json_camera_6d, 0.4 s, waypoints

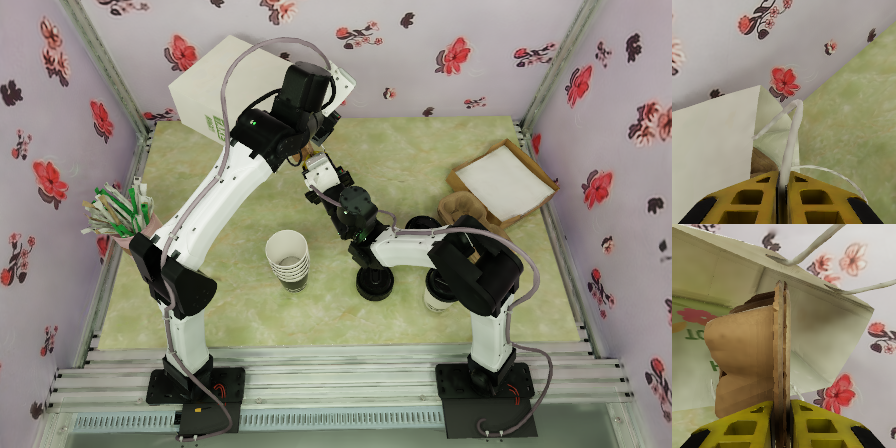R -48 -143 909, -43 -83 34, 86 -49 -10, 7. L -33 -231 824, 19 -47 86, 76 63 18, 3. Camera 965, 0 -51 -86
{"right": {"position": [-0.048, -0.143, 0.909], "rotation": [-0.255, -0.252, -0.933, 0.865, -0.491, -0.104], "gripper": 0.007}, "left": {"position": [-0.033, -0.231, 0.824], "rotation": [0.625, -0.621, -0.473, 0.758, 0.627, 0.178], "gripper": 0.003}}

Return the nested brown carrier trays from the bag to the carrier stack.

{"right": {"position": [0.015, -0.039, 0.844], "rotation": [-0.263, -0.262, -0.929, 0.869, -0.482, -0.110], "gripper": 0.003}, "left": {"position": [-0.033, -0.231, 0.824], "rotation": [0.630, -0.617, -0.472, 0.755, 0.629, 0.186], "gripper": 0.000}}
